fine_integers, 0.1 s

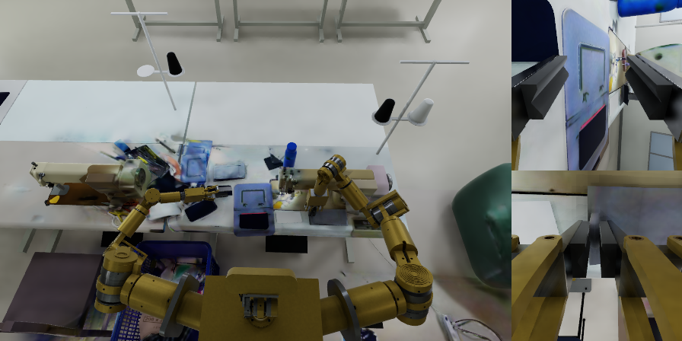R 434 -240 49, -2 -1 -100, 3 -100 1, 8. L 537 187 57, 30 -89 -35, 2 -36 93, 55. Camera -112 -5 1381, 51 3 -86, 4 -100 -2
43401,-23950,4921,31300,396,-281,840,53675,18725,5650,19215,2252,2756,5538

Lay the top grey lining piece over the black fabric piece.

43677,-23784,10887,31400,393,-99,0,53677,18729,5645,19216,2253,2756,5622
